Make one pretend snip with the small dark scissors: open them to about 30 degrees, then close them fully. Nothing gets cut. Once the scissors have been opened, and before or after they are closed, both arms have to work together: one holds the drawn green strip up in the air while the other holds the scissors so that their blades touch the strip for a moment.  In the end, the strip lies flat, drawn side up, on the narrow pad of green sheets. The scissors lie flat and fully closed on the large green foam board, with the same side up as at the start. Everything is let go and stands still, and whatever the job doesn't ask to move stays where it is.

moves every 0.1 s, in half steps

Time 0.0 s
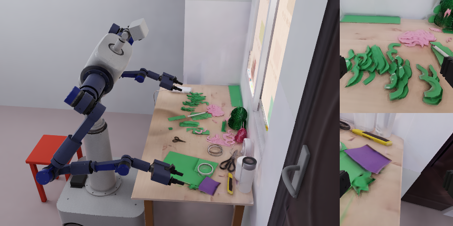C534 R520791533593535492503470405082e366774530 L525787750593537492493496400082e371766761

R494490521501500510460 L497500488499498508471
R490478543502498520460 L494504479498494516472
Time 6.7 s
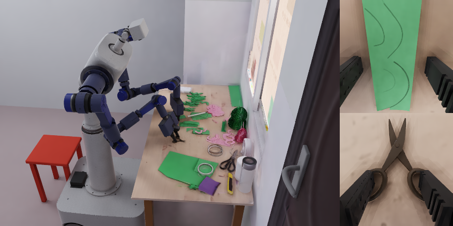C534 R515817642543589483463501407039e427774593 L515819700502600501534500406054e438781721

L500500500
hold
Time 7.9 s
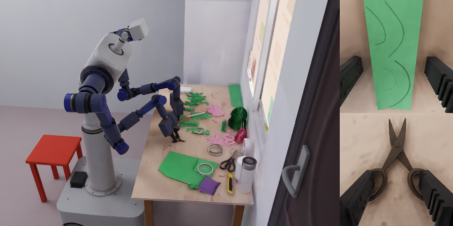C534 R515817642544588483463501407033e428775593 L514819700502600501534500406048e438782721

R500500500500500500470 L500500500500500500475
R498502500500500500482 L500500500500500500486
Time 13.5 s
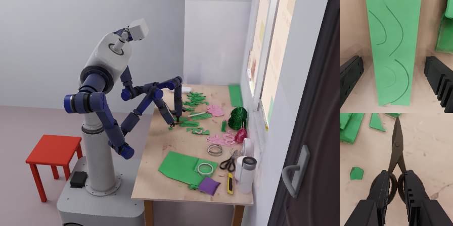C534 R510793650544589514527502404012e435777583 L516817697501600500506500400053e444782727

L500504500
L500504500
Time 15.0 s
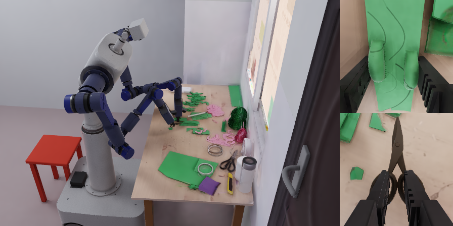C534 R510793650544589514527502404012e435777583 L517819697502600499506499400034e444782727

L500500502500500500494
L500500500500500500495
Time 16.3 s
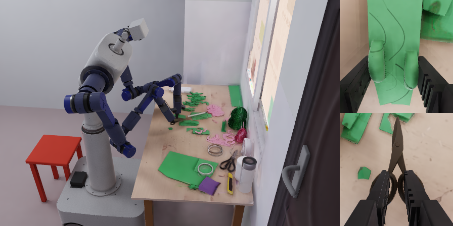C534 R510791654543589517535501406012e437776585 L515810696500600501505501400034e448781724

R509494527500488500500 L541418450500506498500
R511500527500488500500 L556428434500506498500
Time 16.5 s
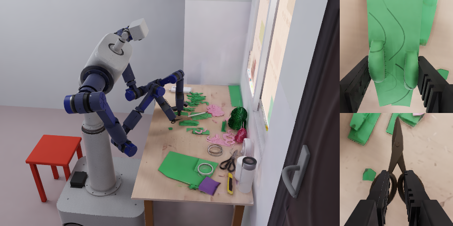C534 R511791657542589519539501408012e439775585 L520802691501600500503500400034e455777719

R513506525500488498500 L567450423500506498500
R514510521500490498500 L572468416500506498500
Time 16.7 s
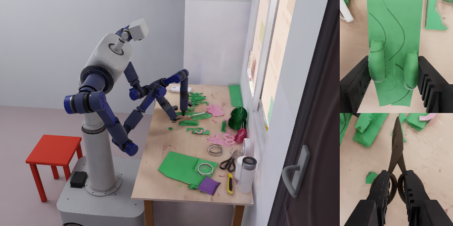C534 R512791659542589520542500409012e439774586 L525798685501600501501501400034e461774715

R514512515500492500500 L561484428500506498500
R511510509500492500500 L551492443
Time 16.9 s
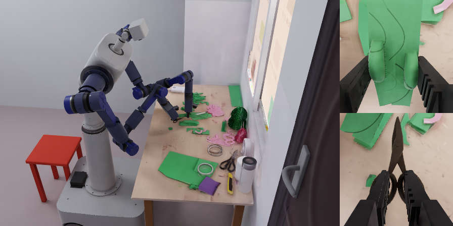C534 R514793661541589522546500411012e441774586 L533796675502600501499501400034e468768711

R509508505 L534498462e540478502
R506506503500498500500 L523500474e533486511
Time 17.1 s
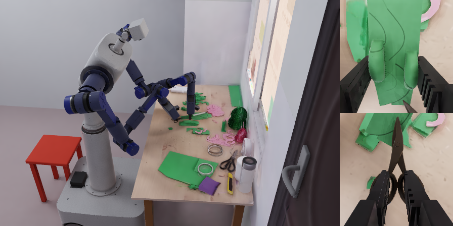C534 R515793662541588523547501412012e441774586 L536796671502600500499500400034e472766710

R502512502 L511502491
R500518500 L504498496
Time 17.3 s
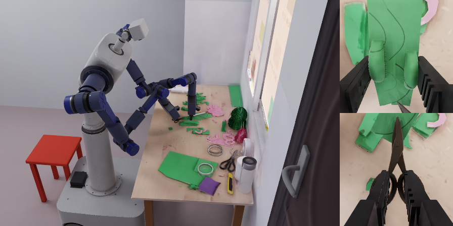C534 R515794662541588523548501412012e441774585 L537797670502600500499500400034e473766711

R500518498
R500514500 Le512500517
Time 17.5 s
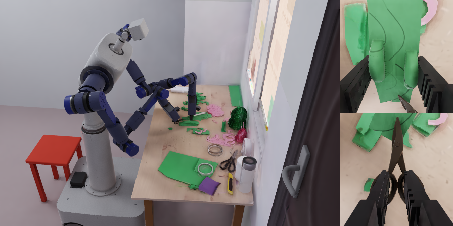C534 R515796662541588523548500412012e441774585 L537797670502600500499500400034e473766711

R500508500 Le512502517
hold
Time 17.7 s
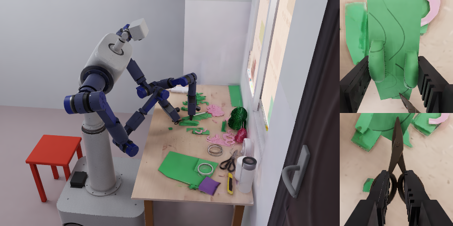C534 R515797662541588523548500412012e440774585 L537797671502600501499501400034e474766713

hold
hold
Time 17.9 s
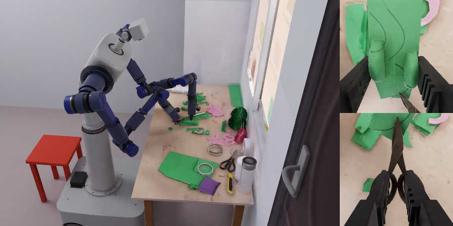C534 R515797662541588523548500412012e440774585 L537797671502600501499501400034e474766712

hold
hold
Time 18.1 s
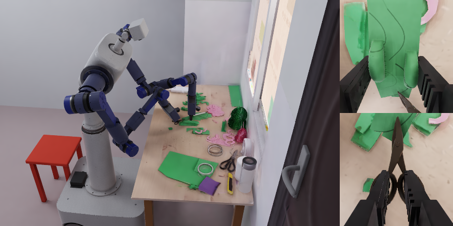C534 R515797662541588523548500412012e440774585 L537797670501600500499500400034e474766712

hold
hold
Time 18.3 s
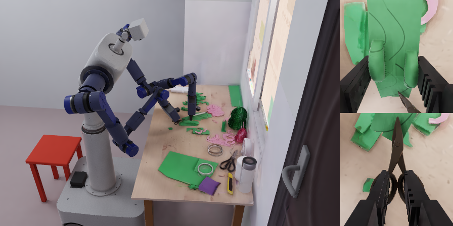C534 R515797662541588523548500412012e440774585 L537797670501600500499500400034e474766713

hold
R486494483
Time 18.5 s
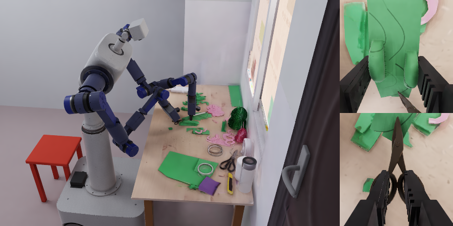C534 R515797661541588523548500412012e440775584 L537797670501600500499500400034e475766713

R471488467
R469488431500504500500 L499506514
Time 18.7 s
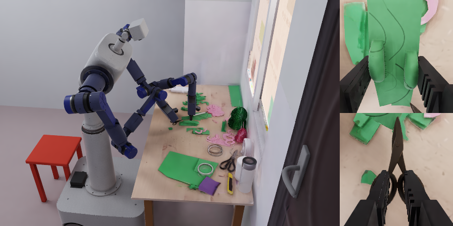C534 R512795657541588523547501412012e438777581 L537797671502600500499500400034e474766713

R472488402500508500500 L497510528498502500500
R482494383500510500500 L497522547e499522548
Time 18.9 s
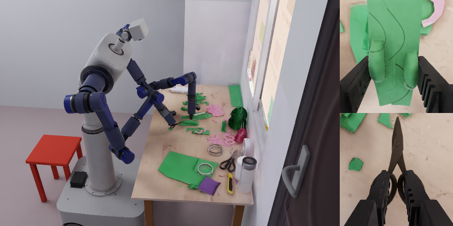C534 R509794646542588522544501410012e436779574 L537798674502600499498499400034e474768716

R490498376500512500500 L496532559e496526557
R497506372500512500500e463522429 L496548559502502502500
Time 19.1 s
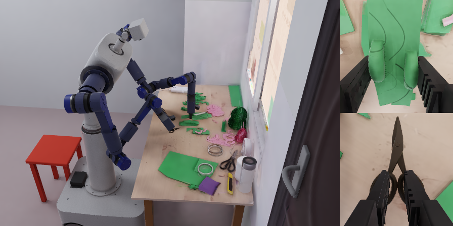C534 R508793636543588520541501409012e434781568 L537800679502600499498499400034e474770721

R501512371498510500500e461520430 L495562549
R503522373498512502500 L497560528
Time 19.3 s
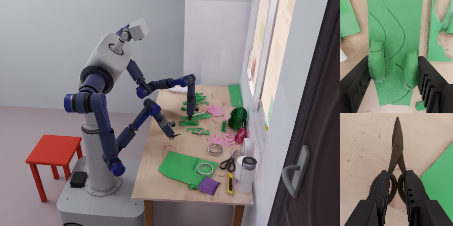C534 R508795622543588518538501407012e429784560 L536806684501600500497500400034e471773725

R507526375500512502500 L497552512
R510542380500512500500 L498536504
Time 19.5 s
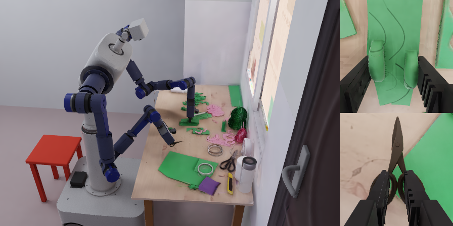C534 R509798606544588516532501405012e424785549 L536812685501600499497500400034e469774727

R510554384500510500500 L498524502
R506562415498506500500 L500516500
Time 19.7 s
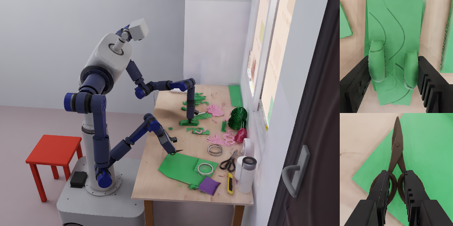C534 R511804595545588515529501404012e419785541 L536815685501600500497500400034e469775728

R505564445498504500500 L500514500
R502550476 L500508500
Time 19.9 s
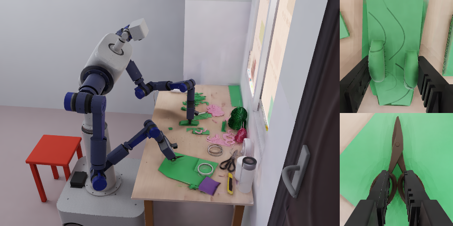C534 R511810591545588514528501404012e415785536 L536816685501600500497500400034e468775728

R501536488
R500522498
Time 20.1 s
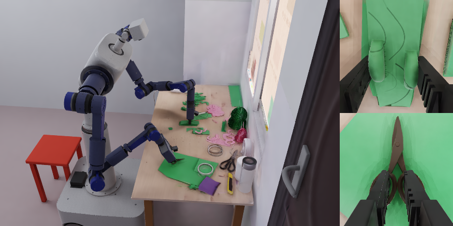C534 R511813590545588514528501404012e414785535 L536816685501600500497500400034e468775728

R498514498e486502505
R500506500e491502507
